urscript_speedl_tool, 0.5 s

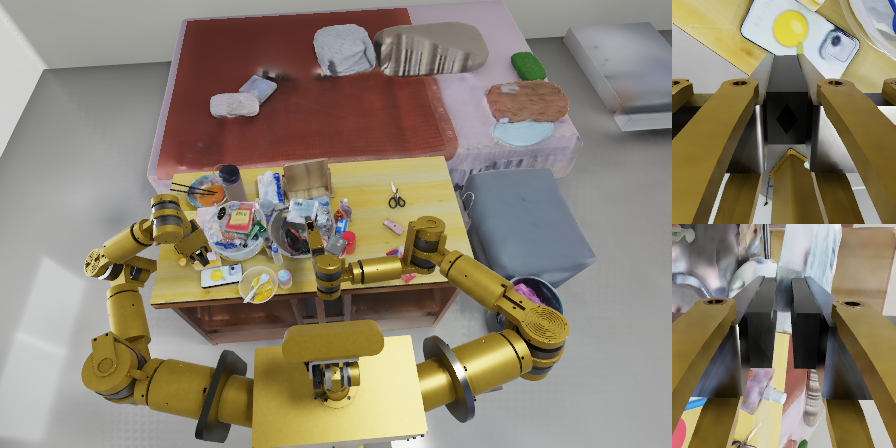R -110 1133 704, -21 47 86, -11 -88 46, 8. L -444 1127 552, -7 99 8, 77 0 64, 0. Camera 1322, -1 85 52, 100 1 0

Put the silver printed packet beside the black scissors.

speedl(in_tool([-0.003, 0.004, 0.000, 0.00, 0.00, 0.00]), a=5) # right
rq_move(255) # right
speedl(in_tool([0.000, 0.000, 0.000, 0.00, 0.00, 0.00]), a=5) # left
rq_move(255) # left
